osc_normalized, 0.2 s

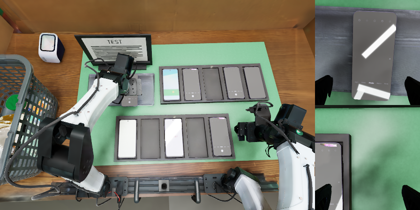R 200 -331 94, 33 1 -94, 0 -100 0, 89. L 392 158 79, 33 4 -94, 2 -100 -3, 93. Camera 66 32 791, 33 -1 -94, -3 -100 0

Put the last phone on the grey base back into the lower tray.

[0.000, 0.000, 0.000, 0.000, 0.000, 0.000, -0.86, 0.070, 0.000, -0.037, 0.000, 0.000, 0.000, -0.99]
